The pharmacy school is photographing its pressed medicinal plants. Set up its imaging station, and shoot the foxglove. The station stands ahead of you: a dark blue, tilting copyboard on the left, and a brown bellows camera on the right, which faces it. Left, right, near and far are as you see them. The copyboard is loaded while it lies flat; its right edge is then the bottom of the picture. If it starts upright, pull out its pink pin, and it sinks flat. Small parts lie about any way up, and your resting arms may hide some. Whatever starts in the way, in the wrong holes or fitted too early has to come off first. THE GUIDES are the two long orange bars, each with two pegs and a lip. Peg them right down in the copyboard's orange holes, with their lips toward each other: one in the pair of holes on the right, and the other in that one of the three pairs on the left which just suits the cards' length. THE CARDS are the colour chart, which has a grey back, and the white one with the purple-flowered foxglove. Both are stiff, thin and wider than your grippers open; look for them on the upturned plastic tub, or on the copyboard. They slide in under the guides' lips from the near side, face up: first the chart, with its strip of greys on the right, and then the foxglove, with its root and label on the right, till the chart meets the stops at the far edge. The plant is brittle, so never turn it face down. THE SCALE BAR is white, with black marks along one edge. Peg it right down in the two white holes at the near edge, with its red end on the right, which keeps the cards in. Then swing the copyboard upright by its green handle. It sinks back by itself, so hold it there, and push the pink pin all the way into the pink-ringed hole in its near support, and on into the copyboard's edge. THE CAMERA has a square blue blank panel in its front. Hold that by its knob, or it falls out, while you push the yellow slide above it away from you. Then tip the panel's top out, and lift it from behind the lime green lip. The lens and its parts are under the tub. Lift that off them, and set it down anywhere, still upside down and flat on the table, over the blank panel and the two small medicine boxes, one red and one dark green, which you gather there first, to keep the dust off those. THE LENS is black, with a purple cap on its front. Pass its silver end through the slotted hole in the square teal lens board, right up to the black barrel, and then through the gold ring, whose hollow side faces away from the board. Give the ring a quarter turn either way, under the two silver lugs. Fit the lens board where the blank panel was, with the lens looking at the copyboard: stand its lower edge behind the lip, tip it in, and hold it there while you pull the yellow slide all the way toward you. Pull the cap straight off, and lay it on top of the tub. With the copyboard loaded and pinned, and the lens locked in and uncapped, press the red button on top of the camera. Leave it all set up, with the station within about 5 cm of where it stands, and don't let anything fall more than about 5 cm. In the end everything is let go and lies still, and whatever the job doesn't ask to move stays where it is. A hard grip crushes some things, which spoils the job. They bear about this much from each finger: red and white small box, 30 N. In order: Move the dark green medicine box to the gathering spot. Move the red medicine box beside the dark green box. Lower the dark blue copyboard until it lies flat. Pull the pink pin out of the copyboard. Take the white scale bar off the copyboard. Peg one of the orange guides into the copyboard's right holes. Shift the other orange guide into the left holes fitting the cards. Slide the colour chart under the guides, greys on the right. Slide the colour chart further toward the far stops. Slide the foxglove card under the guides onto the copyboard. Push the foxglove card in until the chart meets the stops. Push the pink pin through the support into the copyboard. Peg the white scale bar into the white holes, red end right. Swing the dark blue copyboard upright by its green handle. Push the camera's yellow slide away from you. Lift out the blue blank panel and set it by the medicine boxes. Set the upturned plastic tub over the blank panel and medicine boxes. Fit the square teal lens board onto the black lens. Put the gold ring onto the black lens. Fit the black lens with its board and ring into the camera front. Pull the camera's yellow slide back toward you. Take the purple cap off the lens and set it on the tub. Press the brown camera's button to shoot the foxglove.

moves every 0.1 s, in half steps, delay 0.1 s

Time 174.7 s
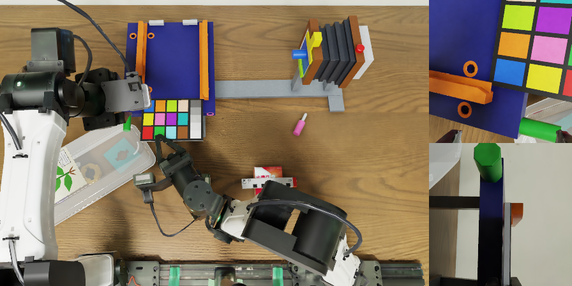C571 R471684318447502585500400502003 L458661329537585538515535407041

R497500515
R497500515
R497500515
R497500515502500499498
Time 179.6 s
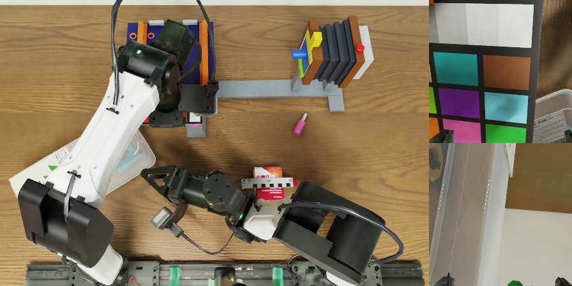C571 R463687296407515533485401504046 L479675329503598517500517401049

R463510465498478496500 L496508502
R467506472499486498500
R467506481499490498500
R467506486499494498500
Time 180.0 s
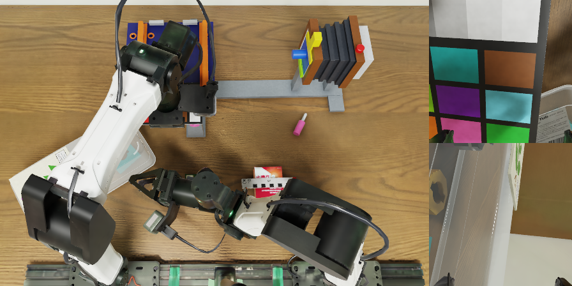C571 R457689293404517524484401503046 L478677330500599517501517401049

R473506487
R475506486
R476506488
R476506490499496498500
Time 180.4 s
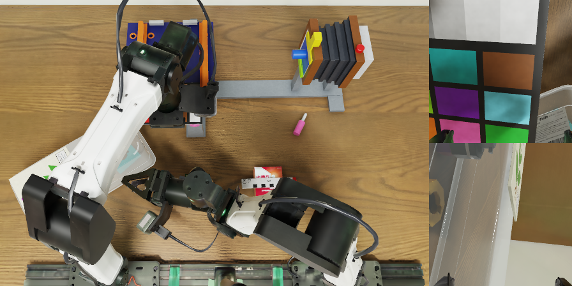C571 R454690293404516523484401503046 L479677330499599517501517401049

R476506490
R483506489
R489506488
R492504486
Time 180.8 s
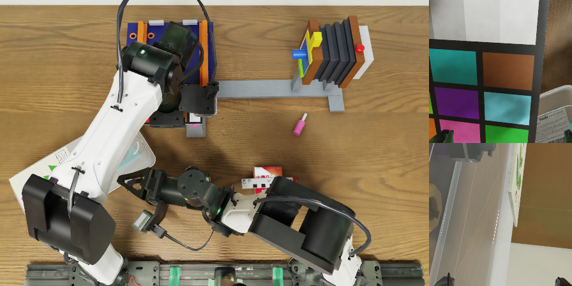C571 R451690294404516522484401502046 L479677330499599517501517401049

R492504486
R493504488
R493504488
R494502489
R495500496
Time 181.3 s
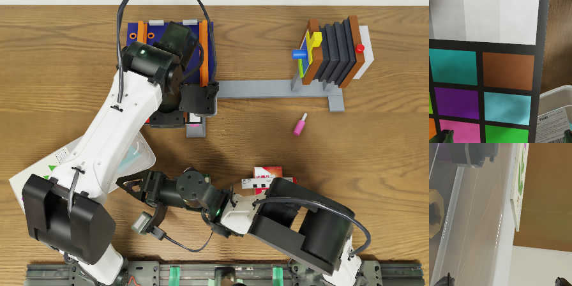C571 R451690292404517521483401503046 L479677330499599517501517401049

hold
hold
hold
hold
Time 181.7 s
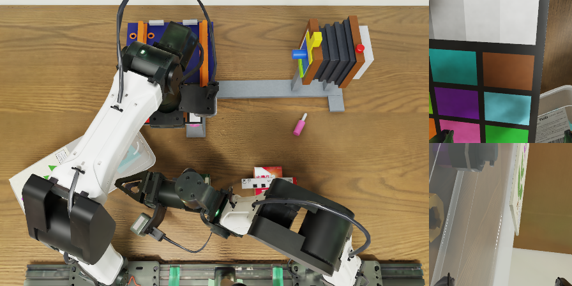C571 R450690292404517521483401503046 L479677330499599517501517401049

L500514500
L500526500
L499530498
L498522496
L499514498
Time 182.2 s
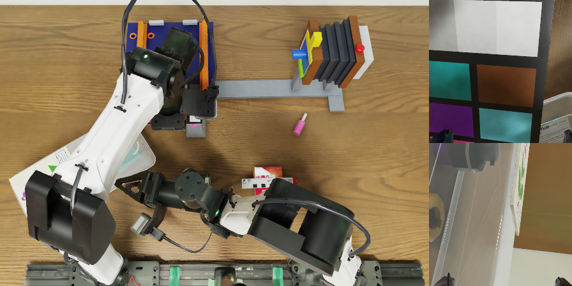C571 R450690292404517521483401503046 L479681330499599517501517401049

L499510498
L500510500
L499510498
L499510498
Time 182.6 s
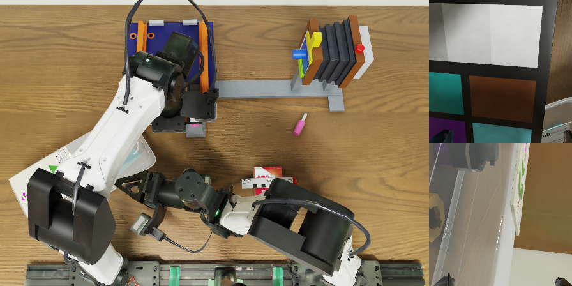C571 R450690292404517520483401503046 L479684330499599517501517401049

L499510498
L500504500
L499504498
L499504498
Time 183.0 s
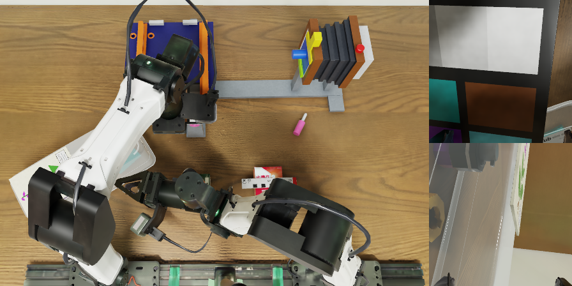C571 R450690292404517521483401503046 L479685330499598517500517402049

L499502498
hold
L499502498
L499502498
L499502498
L498502501497498499493
L497502504497498499493
L499500507497498499487
L498500508497500499490
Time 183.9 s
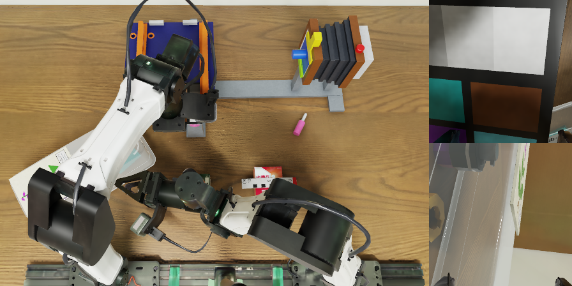C571 R450690292404517521483401503046 L479685331499598519501519402041

L499500512497500499484
L500500516496500500487
L501500520496500500484
L501500522497500499489
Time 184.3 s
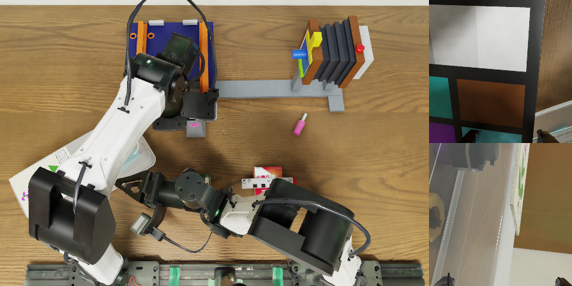C571 R450690292404517521483401503046 L479685331499598518500518402022

L501502522499500498494
L499502523
L499502528
L498502530
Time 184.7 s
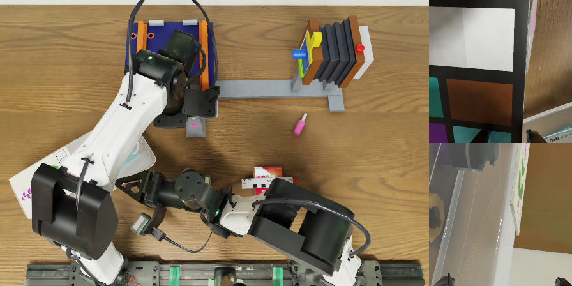C571 R450690292404517521483401503046 L479685332499598518500518402014

L496502531
L496502531
L497502538497500499504
L498502542497500499505
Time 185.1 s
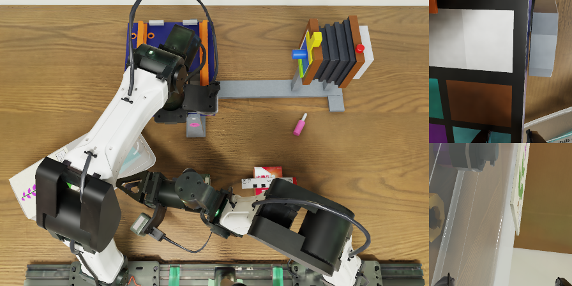C571 R450690292404517521483401503046 L479685335499598518500518402015

L497504545
L495504541
L494504531
L493504529
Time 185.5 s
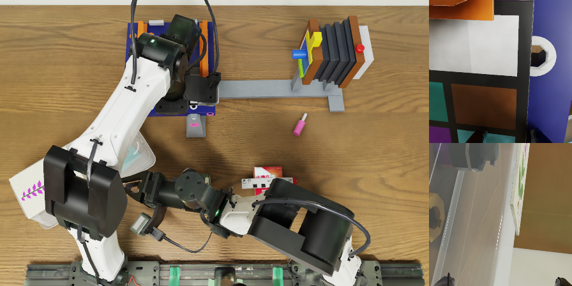C571 R450690292404517521483401503046 L480685340498598518501518402018

L493504529
L493504529
L494504528
L493504529
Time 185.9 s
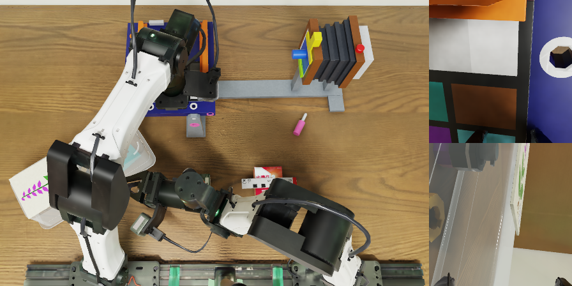C571 R450690292404517521483401503046 L480685343499598518500518402018

L493504529
L493504524
L493504517
L494504514
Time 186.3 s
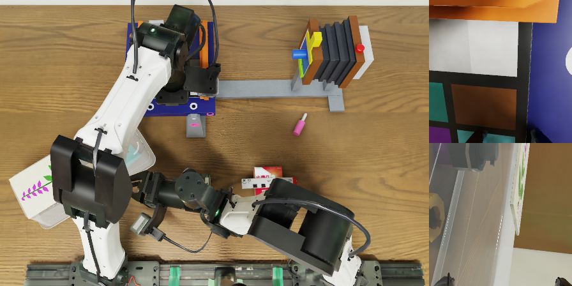C571 R450690292404517521483401503046 L480685345498598518500518402018

L493504513
L493504513
L493504513
L494504510
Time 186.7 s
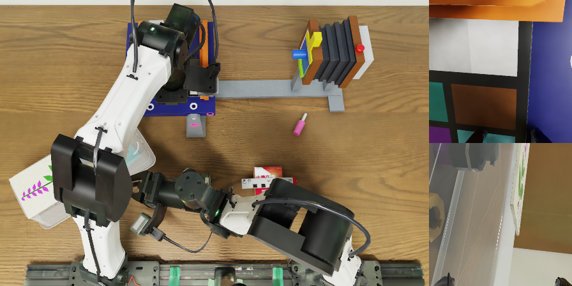C571 R450690292404517521483401503046 L479685346499598517500517402018

L497504506
L497504504
L498504501
L498504501
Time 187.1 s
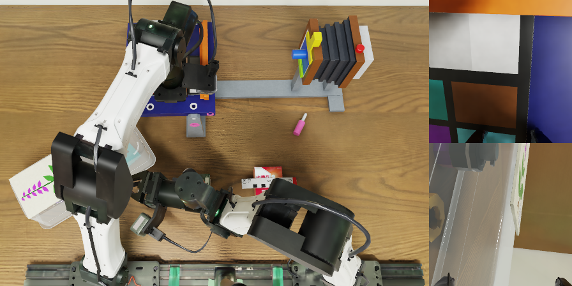C571 R450690292404517521483402503046 L479685346499599517500517401018

L498504501
L498496501502500499500
L497488499504500498500
L501476497
L504462495506500499500
L502444492506500499500
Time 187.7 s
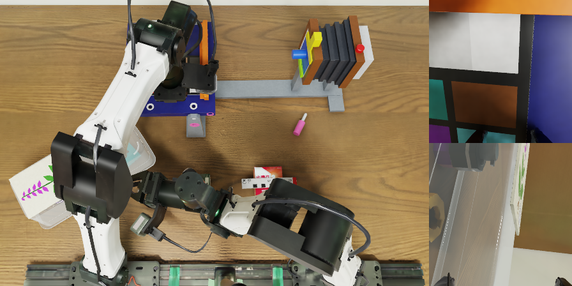C571 R450690292404517521483402503046 L479684346500599517500517401018

L503430489506500499500
L485422472505490497510
L467420459503478496510
L447432451502464492505
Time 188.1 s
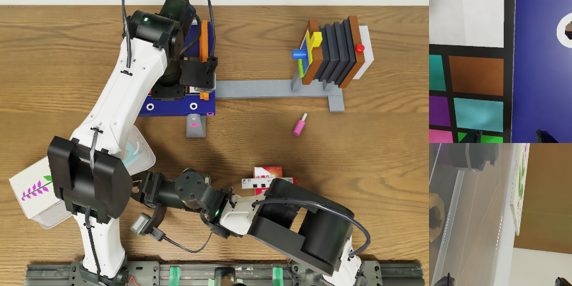C571 R450690292404517521483402503046 L477679343498599513502513401025

L440434455511454487500
L437444445511450487500
L439458437507450487500
L464468454506462490500
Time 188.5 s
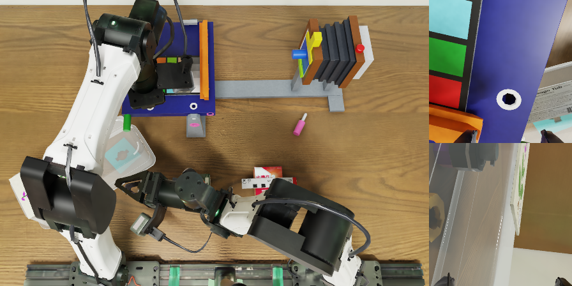C571 R450690292404517521483402503046 L466674336497599510523511403028

L462470454507462487500
L458472447505458488500
L466470457508466489500
L465468455508464489500
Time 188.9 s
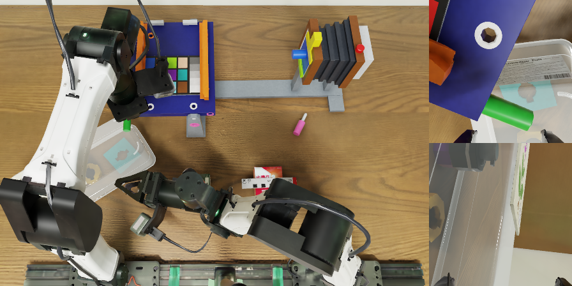C571 R450690292404517521483402503046 L457673329498600508542509410028

L459474449505460488500
L445478443505452488500
L441478441505450488500
L446478441505450488500
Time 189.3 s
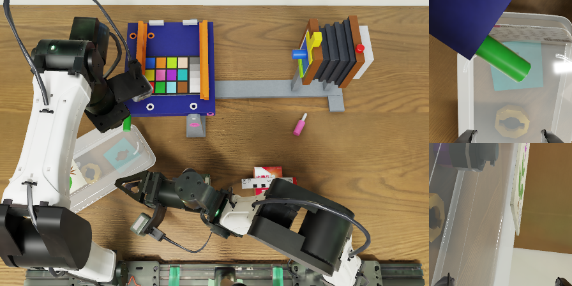C571 R450690292404517521483402503046 L447672323499600508561507421028

L448482444503450489500
L449486448502450487500
L449488448502450487500
L452490448503450489500
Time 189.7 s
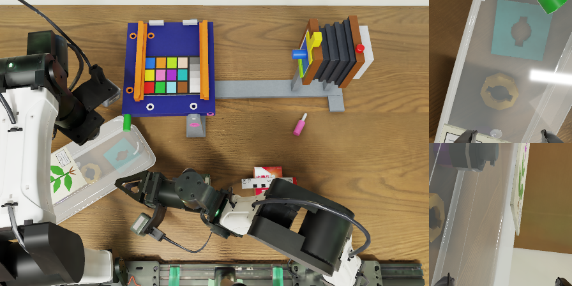C571 R450690292404517521483402503046 L435672316501600507580503440028

L453490450503450489500
L454490452502450490500
L453492455502450490500
L457494457502450490500
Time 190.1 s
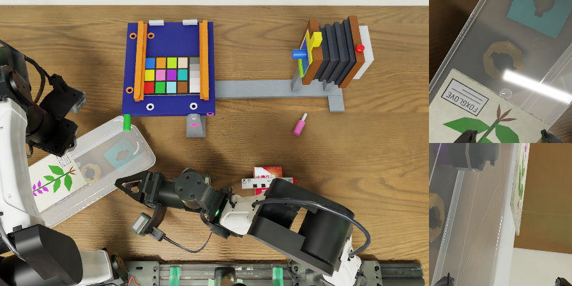C571 R450690292404517521483402503046 L424673310504600505593498464028

L458496459502450492500
L459496461502452492500
L457498462502452492500
L456500464502450490500
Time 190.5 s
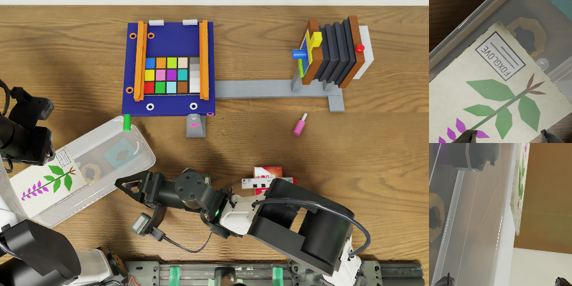C571 R450690292404517521483402503046 L413674304506600505599495489028

L457504466501450488500
L456508469499450489500
L457506471499452489500
L454502473500452491500
